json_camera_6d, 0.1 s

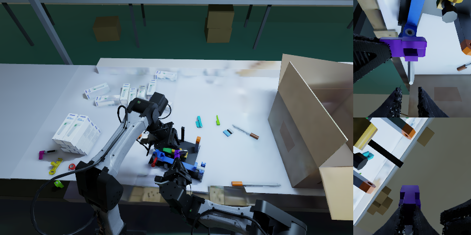R 3 177 741, -2 -67 74, -58 -59 -56, 9. L 0 114 719, 56 60 57, 15 -75 64, 18. Camera 872, -1 -62 -78
{"right": {"position": [0.003, 0.177, 0.741], "rotation": [-0.813, 0.444, 0.376, -0.582, -0.593, -0.557], "gripper": 0.009}, "left": {"position": [0.000, 0.114, 0.719], "rotation": [-0.813, 0.270, 0.516, 0.155, -0.754, 0.638], "gripper": 0.018}}

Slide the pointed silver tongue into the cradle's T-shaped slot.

{"right": {"position": [0.001, 0.169, 0.729], "rotation": [-0.792, 0.488, 0.367, -0.609, -0.586, -0.534], "gripper": 0.000}, "left": {"position": [-0.012, 0.101, 0.715], "rotation": [-0.814, 0.221, 0.537, 0.165, -0.799, 0.578], "gripper": 0.018}}
